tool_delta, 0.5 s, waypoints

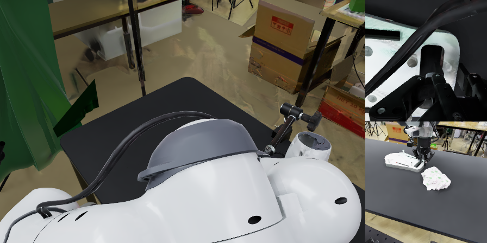R 282 795 417, -1 100 -1, 58 0 -81, 22. Camera 817, 0 68 73, 100 0 0

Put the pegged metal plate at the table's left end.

R504499503500502506512
